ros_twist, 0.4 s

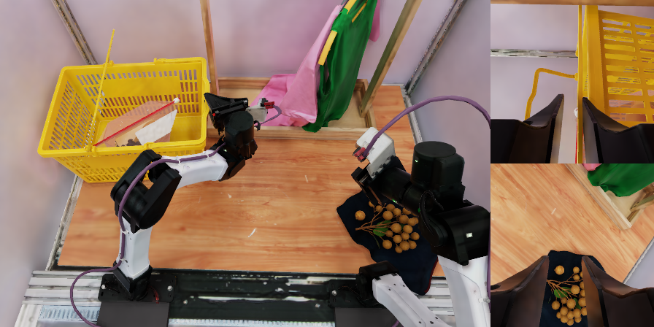R 188 -234 333, 73 43 -52, 65 -68 34, 35. L 459 124 252, 92 38 1, 1 0 -100, 21. Camera -167 0 971, 51 3 -86, 3 -100 -1

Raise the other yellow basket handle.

right_twist: {linear: {x: 0.000, y: 0.000, z: 0.000}, angular: {x: 0.00, y: 0.00, z: 0.00}}
right_gripper: {position: 0.036}
left_twist: {linear: {x: 0.003, y: 0.007, z: 0.071}, angular: {x: -0.46, y: -0.01, z: -0.01}}
left_gripper: {position: 0.000}
